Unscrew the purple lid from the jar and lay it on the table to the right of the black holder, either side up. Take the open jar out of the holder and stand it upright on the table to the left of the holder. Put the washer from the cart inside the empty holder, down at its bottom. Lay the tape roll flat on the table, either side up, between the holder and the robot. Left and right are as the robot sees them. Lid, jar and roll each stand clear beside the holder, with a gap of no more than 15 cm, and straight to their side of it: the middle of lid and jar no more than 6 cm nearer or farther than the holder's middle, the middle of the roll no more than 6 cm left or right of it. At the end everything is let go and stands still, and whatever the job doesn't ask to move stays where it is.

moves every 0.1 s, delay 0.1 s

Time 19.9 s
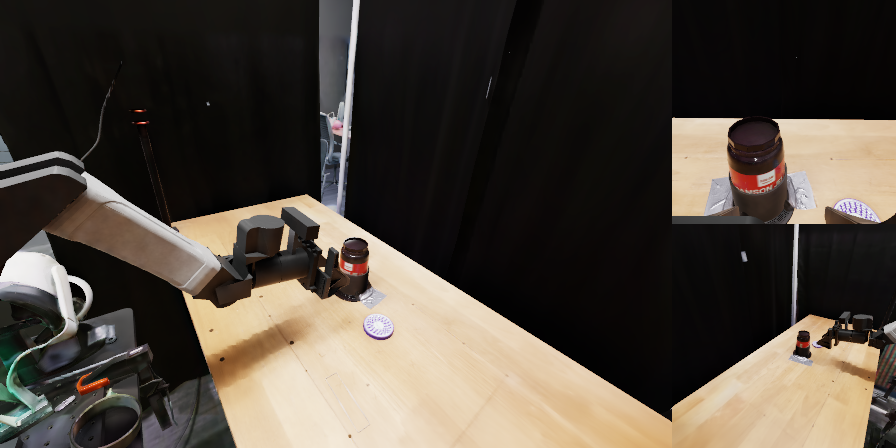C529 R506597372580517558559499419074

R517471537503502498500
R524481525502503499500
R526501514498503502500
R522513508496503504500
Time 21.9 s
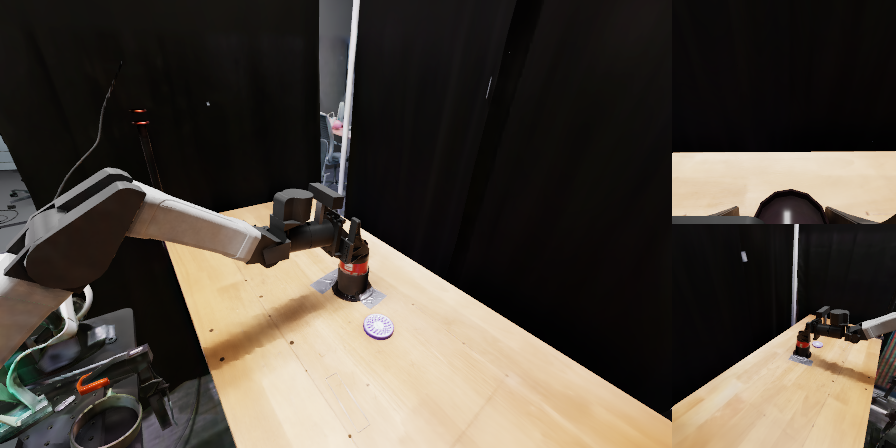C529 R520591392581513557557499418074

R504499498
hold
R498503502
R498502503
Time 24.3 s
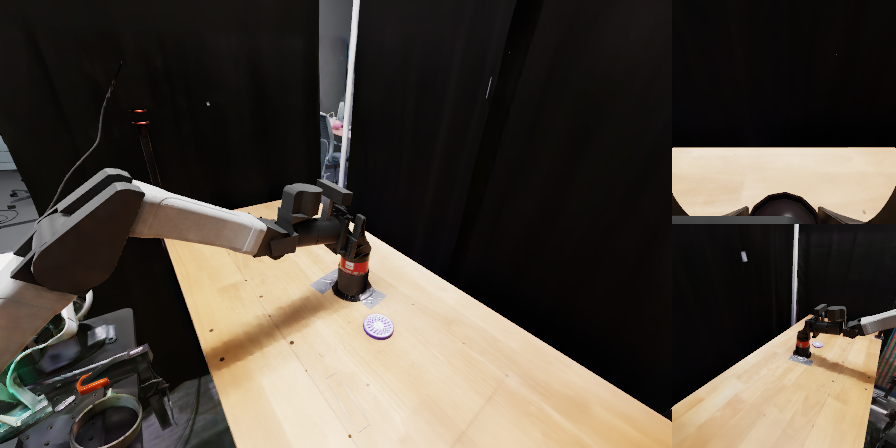C529 R522591392580519557558499419057

R503483502504501496490
R504484502504501496490
R504484502504501496490
R504474502503501496490
R504464502503501496490
R503454501504501496490
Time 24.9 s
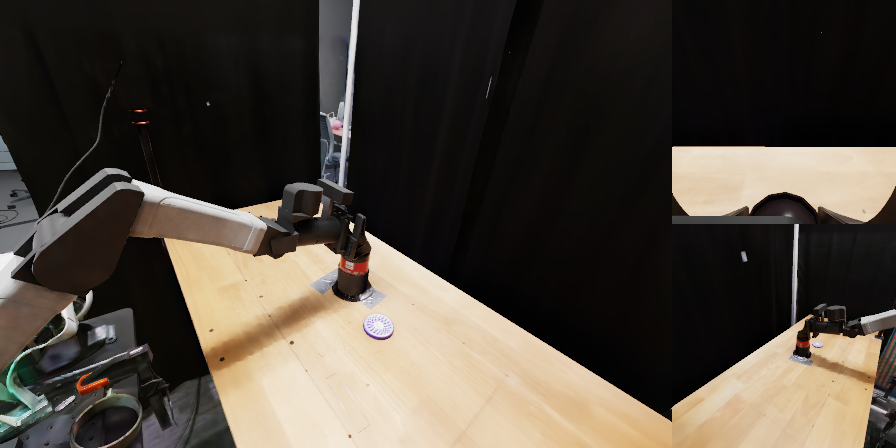C529 R522591392580522556558499419057

R502443500505500495490
R501432499506500494490
R499423498507500493490
R498426499507500492490
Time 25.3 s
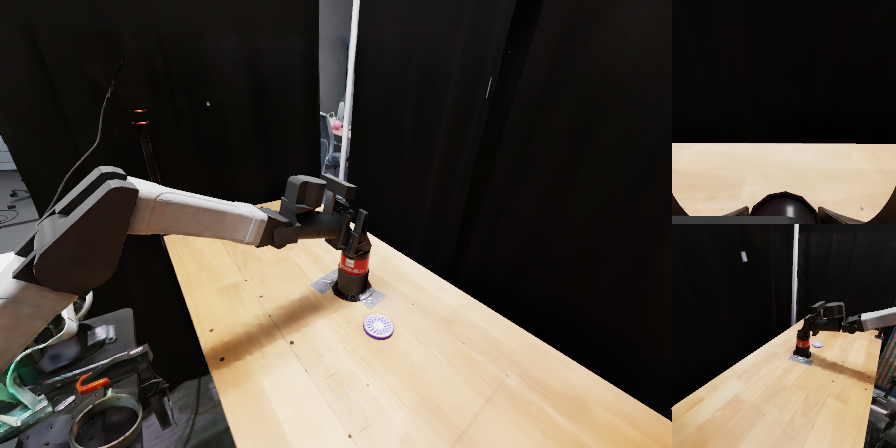C529 R522589392579525556558498419057

R496416499508500491490
R496419499509500491490
R497423497509500491490
R497428496509500490490
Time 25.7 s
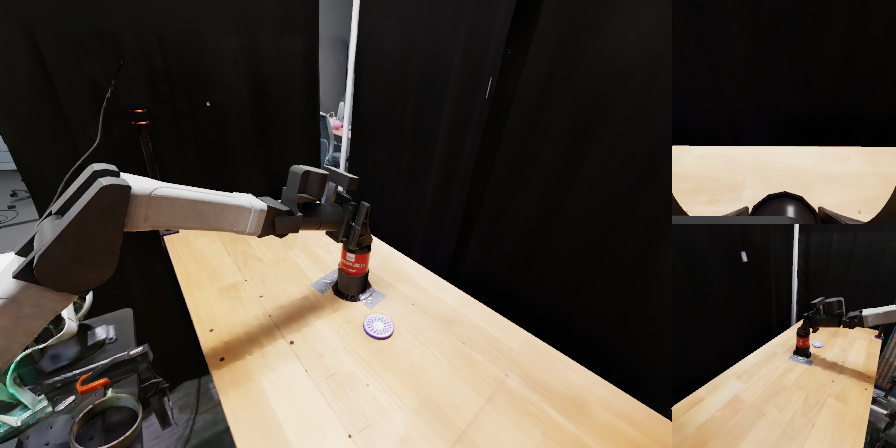C529 R522585393579527556558498419057

R495415497509500490490
R494416498509500490490
R495417497509500490490
R495424496509500490490
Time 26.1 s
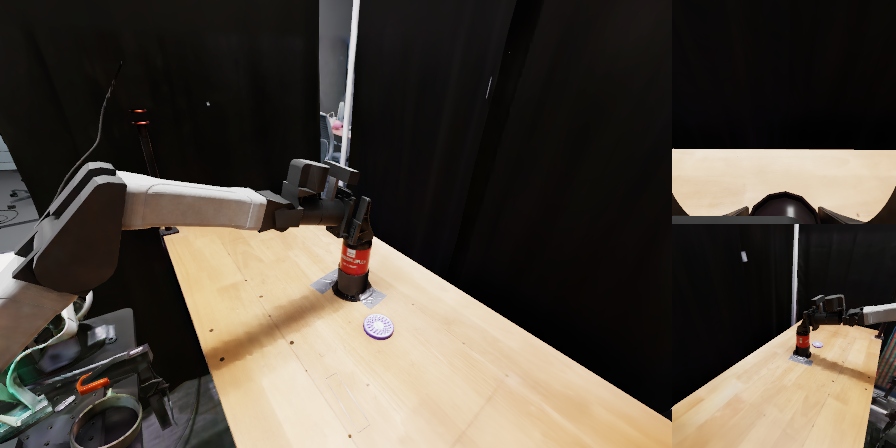C529 R522582393579527556558498419057

R496429496509500490490
R485427506509498490490
R485427507509498490490
R486429506509498490490
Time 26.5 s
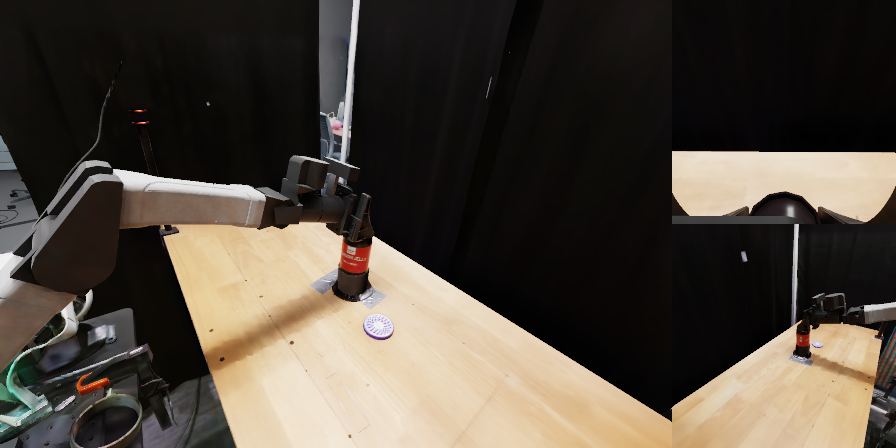C529 R522580393579526556558498419057

R478431516510495491490
R477435517510495492490
R468438528510493492490
R469439527510492493490
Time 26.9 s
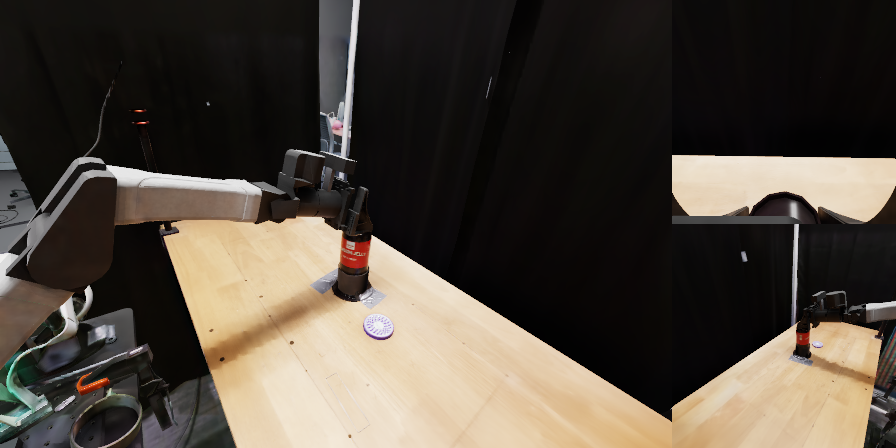C529 R521578393580525554557495418057

R471440525511492493490
R462443536512489494490
R462444535513488495490
R463444534513489495490
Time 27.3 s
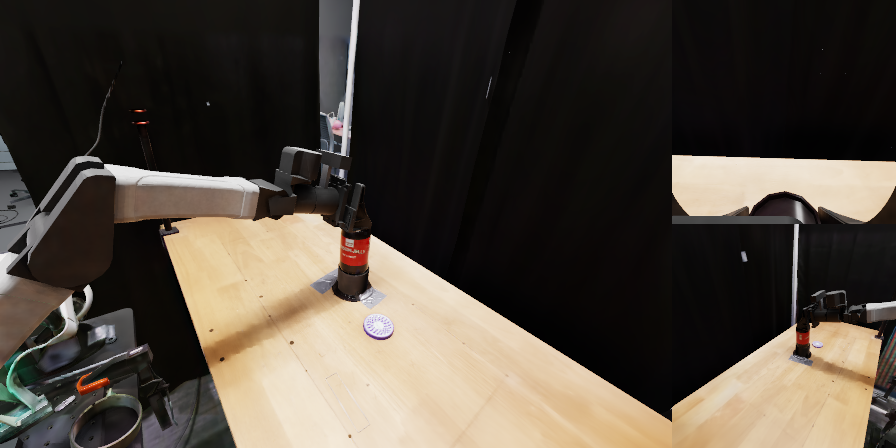C529 R520577394581524553556492418057

R464444533514488496490
R465445533515488496490
R465445533515488497490
R465445533515488497490
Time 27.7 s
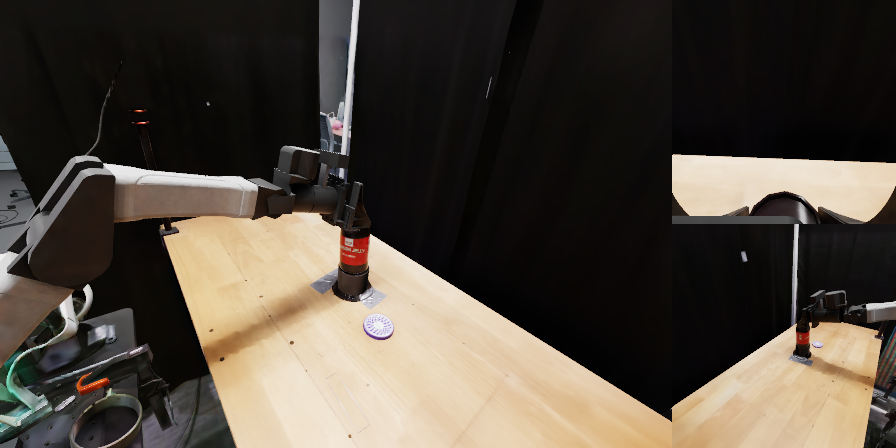C529 R520576394582524553556490418057

R462446536515487497490
R455452545515485497490
R458457543514485498490
R465467537510488496490
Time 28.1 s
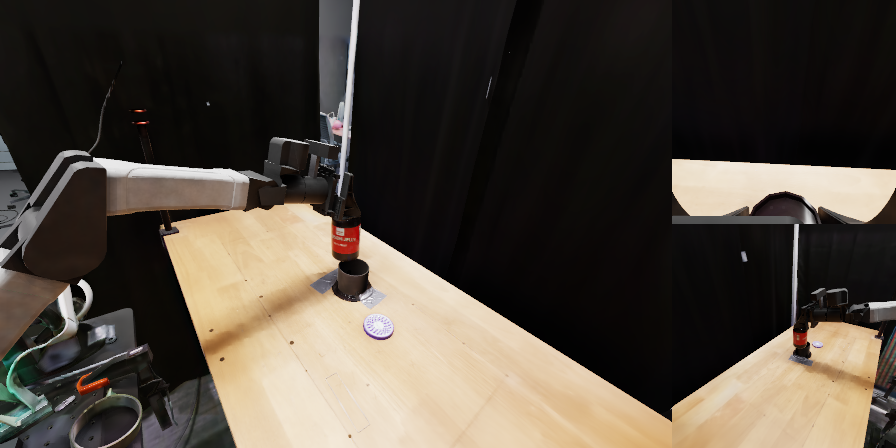C529 R510572404576521561563496422056

R491473512507495495490
R508484499505501495490
R518495494503504495490
R522497491502505495490
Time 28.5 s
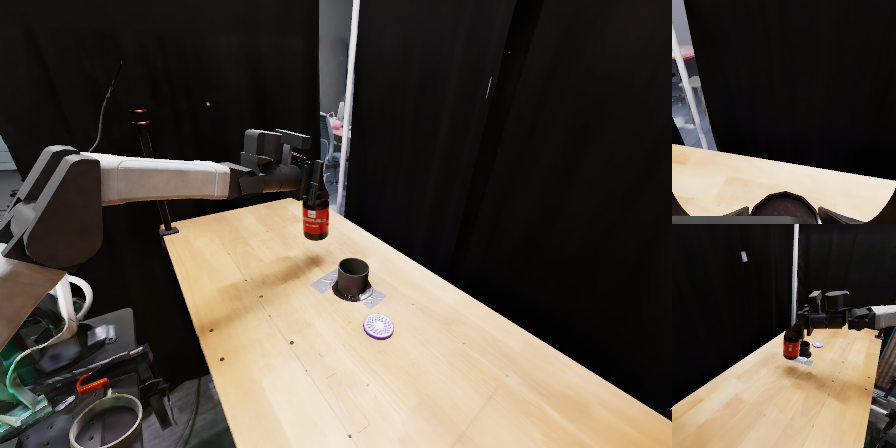C529 R494570419565519574575501434056

R521512492501505496490
R521528493499506497490
R522543493498506499490
R522557492495506500490
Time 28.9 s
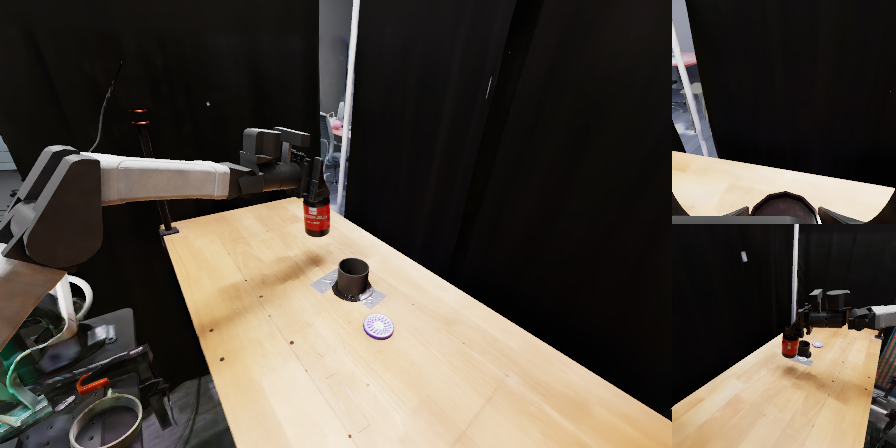C529 R494567420565515575575502434057

R523565490493506502490
R524572487491506503490
R524568485492507503490
R524560484493507502490
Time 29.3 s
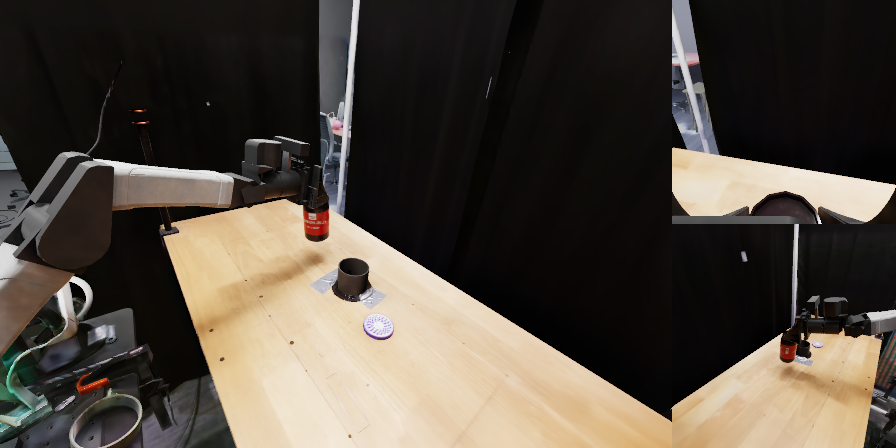C529 R494575422564516575576502435057

R524551484495507501490
R523542484496507500490
R523539483496507499490
R523540483496507499490
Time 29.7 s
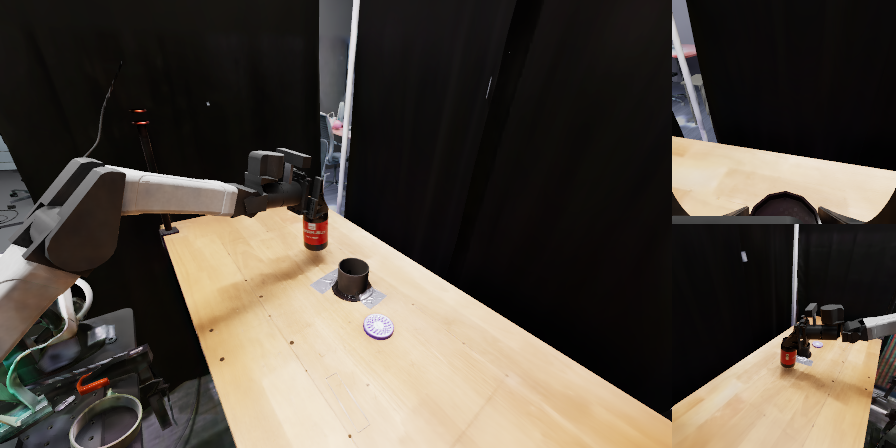C529 R494581422564518575576502435057

R523543483495506500490
R523546483495506500490
R522549482495507500490
R522548482494507501490
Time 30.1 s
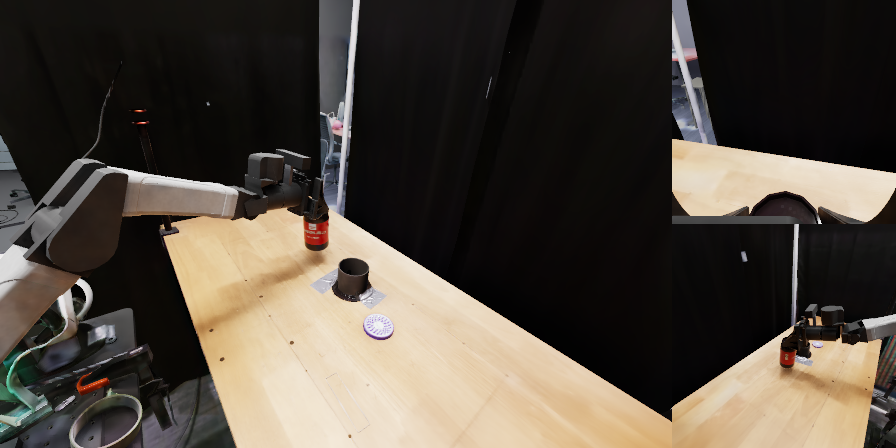C529 R494581423564516575576502435057

R522546482494507501490
R522541482494506501490
R522538482495506500490
R522536482495507500490
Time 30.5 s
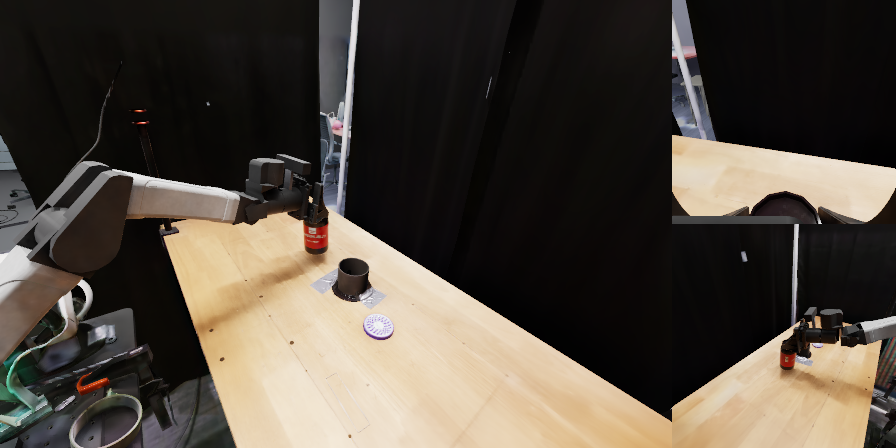C529 R494584423564517575576502435057

R522536481495507500490
R519535483494506501490
R517529484494505501490
R516515486496505500490
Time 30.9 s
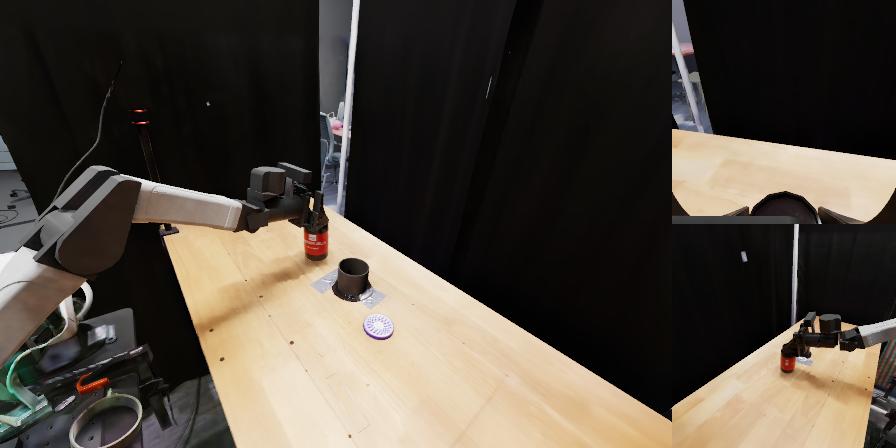C529 R495590422565519574575502434057

R511505489497504499490
R505505493497502500490
R499505499
R495504502
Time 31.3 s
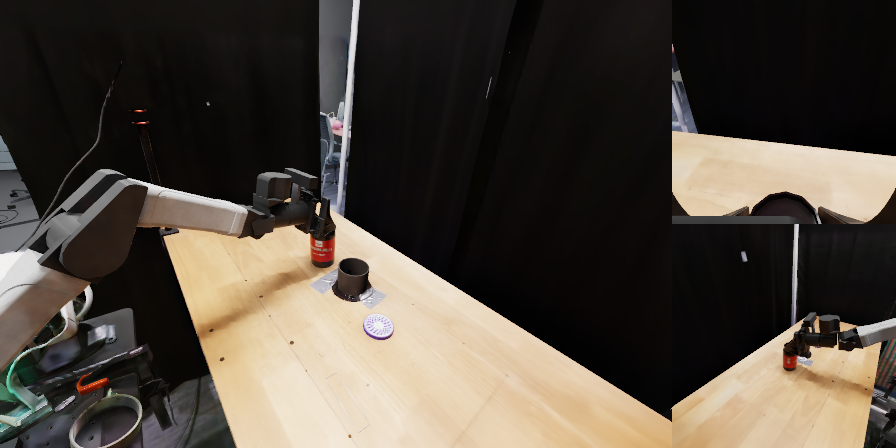C529 R500592418568519571572500430057

R495504502
R495504502
R495504502
R496504501
R497504500
R498504500
R498504500
R498504500
R498504500498499501518
R498504499498499501518
R499504499498500501518
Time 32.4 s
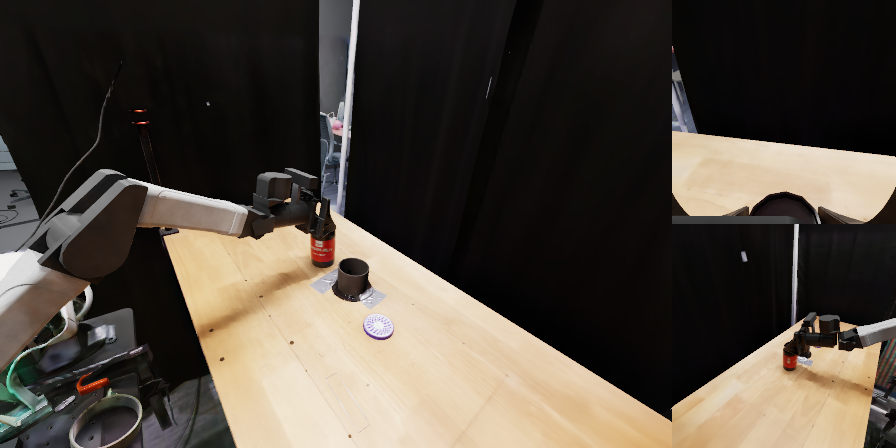C529 R500592418568519571572499430073

R498504499
R498504500
R498504500
R498503500
